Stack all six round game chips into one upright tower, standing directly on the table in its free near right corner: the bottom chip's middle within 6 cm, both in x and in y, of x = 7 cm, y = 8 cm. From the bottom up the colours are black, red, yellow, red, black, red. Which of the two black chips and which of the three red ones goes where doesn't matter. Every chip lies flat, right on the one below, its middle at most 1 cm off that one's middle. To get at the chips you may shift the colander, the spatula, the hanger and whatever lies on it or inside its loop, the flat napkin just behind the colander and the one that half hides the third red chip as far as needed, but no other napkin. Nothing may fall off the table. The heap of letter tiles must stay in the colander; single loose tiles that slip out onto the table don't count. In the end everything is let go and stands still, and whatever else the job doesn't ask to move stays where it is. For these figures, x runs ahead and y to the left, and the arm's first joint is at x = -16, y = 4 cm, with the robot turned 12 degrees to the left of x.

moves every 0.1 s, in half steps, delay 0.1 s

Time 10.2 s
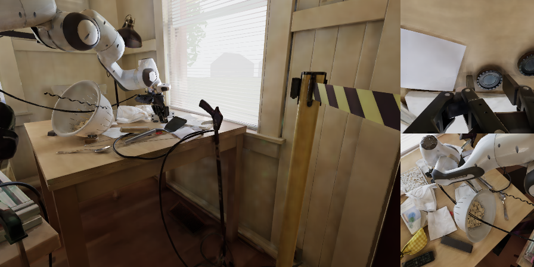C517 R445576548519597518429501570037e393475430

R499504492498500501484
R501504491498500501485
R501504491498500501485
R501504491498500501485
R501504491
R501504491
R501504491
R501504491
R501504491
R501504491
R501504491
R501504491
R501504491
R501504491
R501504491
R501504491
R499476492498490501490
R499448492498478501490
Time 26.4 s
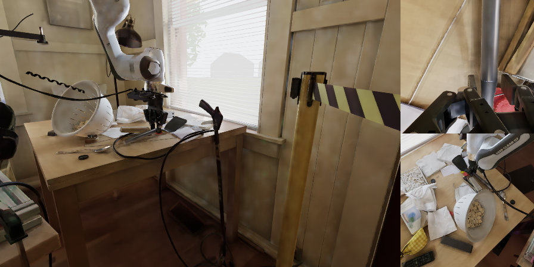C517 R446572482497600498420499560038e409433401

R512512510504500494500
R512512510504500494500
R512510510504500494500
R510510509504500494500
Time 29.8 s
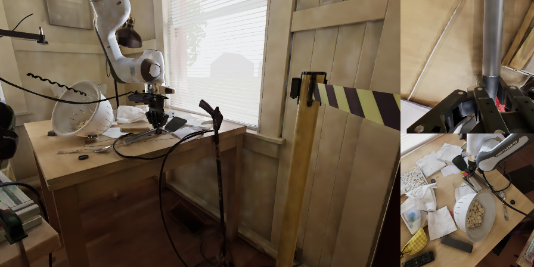C517 R448574484500600500420500560019e410434402

hold
R502488499
R505476496
R517470483
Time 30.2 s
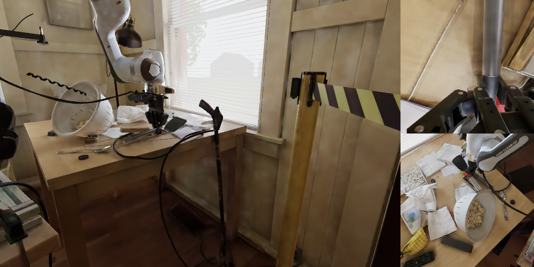C517 R448574484500600499420500560019e409434401

R527468469
R538480454
R544494441
R535512444
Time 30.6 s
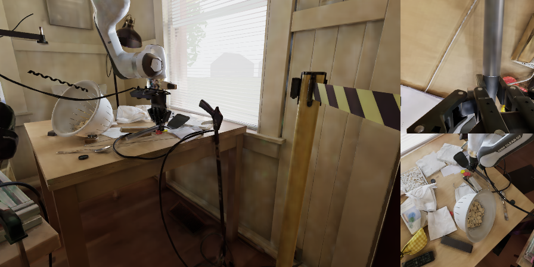C517 R453570481501600498421502561019e409431399

R524524455
R509526473503496503490
R502526489505496502490
R498522501507494502490
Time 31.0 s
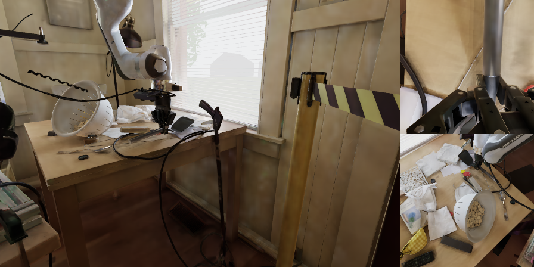C517 R457571473500600496421502562019e411431397

R500518506507494502490
R501516508509496501490
R503516508509496501490
R503516508509496501490
R503516508509496501490
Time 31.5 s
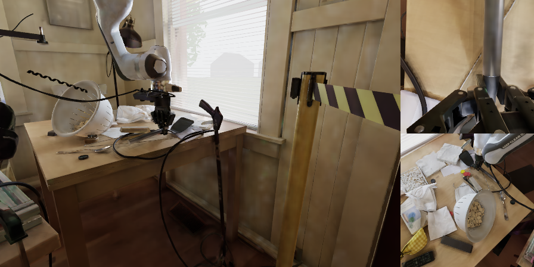C517 R457572473500600496421502561019e411431396

R502514506507496502490
R501510504
R499506503
R497500503
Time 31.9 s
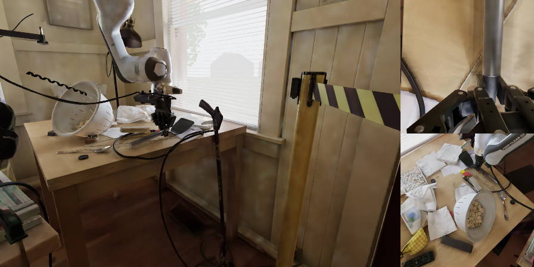C517 R458574473500600499420501560019e412432396

R495498504
R495498504
R496498501
hold
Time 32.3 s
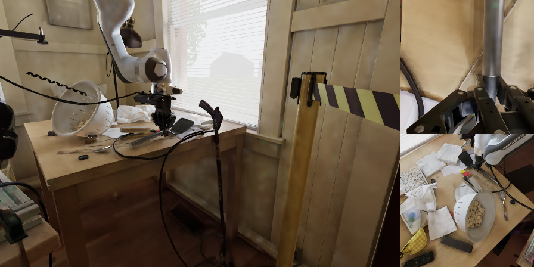C517 R457574474500600500420500559019e413432396

hold
hold
hold
R500500500500500500526
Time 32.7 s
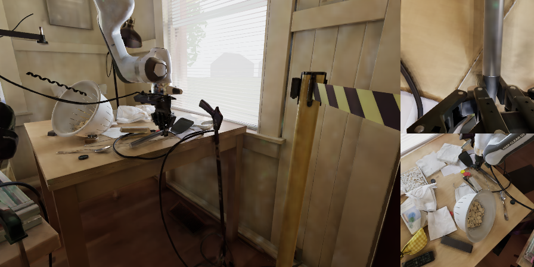C517 R457574474500600500420500560019e413432396

R500500500500500500526
R500500500499500498526
R499500498499500498516
R499500498499500498506
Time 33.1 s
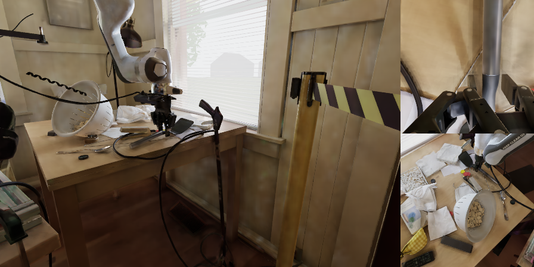C517 R457574474500600500420500560042e413432396

hold
hold
hold
hold
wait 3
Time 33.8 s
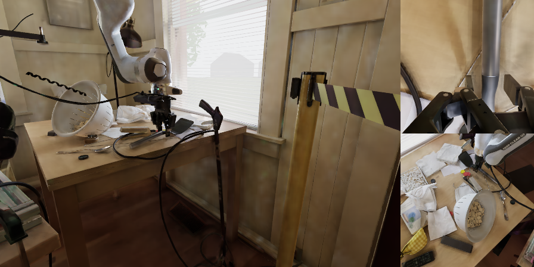C517 R457574474499600500420499560045e412432396

R502472499497510499500
R502448499497520499500
R493428522497532499500
R479416542496540501500
R457428580495548504500
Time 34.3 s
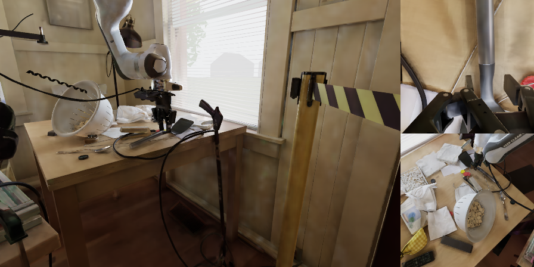C517 R458568476501600502425500567045e410430396

R444446614495556504500
R449488615495544504500
R461526602495530504500
R483550564496518506500
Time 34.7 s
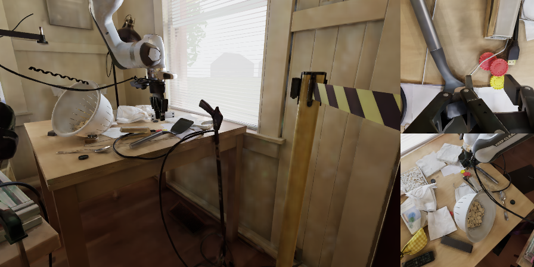C517 R450559491503600502441500581045e405428401

R503558531495512508500
R515550512494508507500
R517536506496506506500
R511522507498506505500
